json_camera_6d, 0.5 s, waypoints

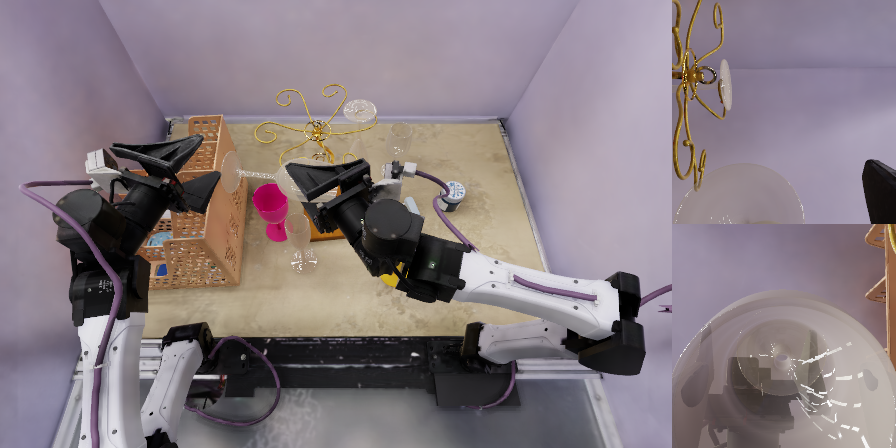R -56 -70 556, -51 -74 43, 10 45 89, 68. L -223 -107 568, 34 -83 45, 1 -47 -88, 87. Camera 859, 0 -48 -88
{"right": {"position": [-0.056, -0.070, 0.556], "rotation": [0.854, -0.498, 0.155, 0.099, 0.446, 0.890], "gripper": 0.068}, "left": {"position": [-0.223, -0.107, 0.568], "rotation": [-0.941, -0.301, 0.153, 0.008, -0.473, -0.881], "gripper": 0.087}}

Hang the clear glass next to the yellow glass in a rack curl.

{"right": {"position": [-0.058, -0.082, 0.555], "rotation": [0.897, -0.384, 0.220, -0.008, 0.483, 0.875], "gripper": 0.054}, "left": {"position": [-0.223, -0.107, 0.568], "rotation": [-0.941, -0.303, 0.154, 0.008, -0.472, -0.882], "gripper": 0.087}}
